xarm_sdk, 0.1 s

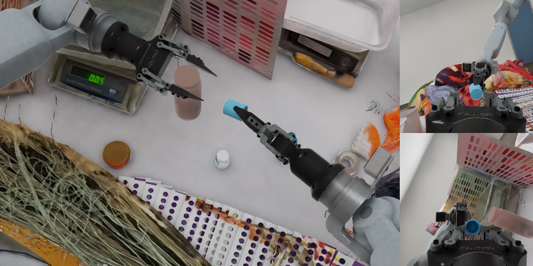R 481 -61 209, 23 97 -6, 35 -14 -93, 28. L 489 15 222, 1 -100 0, -94 -1 -33, 47. Camera 110 -203 952, 37 22 -90, 51 -86 0
right.set_servo_cartesian([481.5, -60.8, 208.6, -93.8, -21.8, -12.0])
right.set_gripper_position(232)
left.set_servo_cartesian([489.1, 15.1, 221.6, -90.3, -70.4, -179.3])
left.set_gripper_position(393)

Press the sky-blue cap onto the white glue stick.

right.set_servo_cartesian([488.7, -49.2, 221.4, -85.3, -19.6, -15.6])
right.set_gripper_position(123)
left.set_servo_cartesian([489.2, 15.3, 221.7, -90.3, -70.5, -179.3])
left.set_gripper_position(402)
